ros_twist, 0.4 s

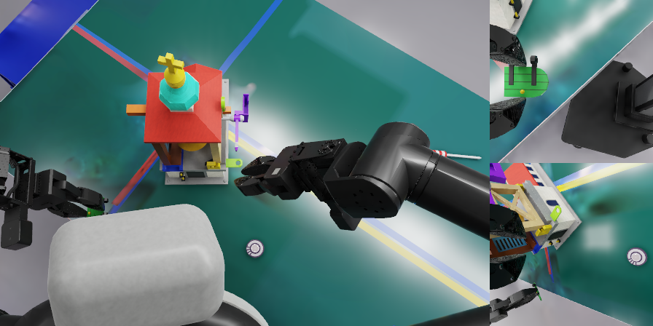R 320 -91 221, 12 61 -78, -84 48 25, 21. L 262 237 78, -9 -45 -89, -24 88 -42, 43. Camera 78 -111 1114, 29 2 -96, 6 -100 0

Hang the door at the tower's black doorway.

right_twist: {linear: {x: -0.050, y: 0.136, z: -0.031}, angular: {x: -0.05, y: 0.12, z: -0.31}}
right_gripper: {position: 0.020}
left_twist: {linear: {x: -0.031, y: -0.029, z: 0.021}, angular: {x: -0.25, y: 0.14, z: 0.38}}
left_gripper: {position: 0.000}
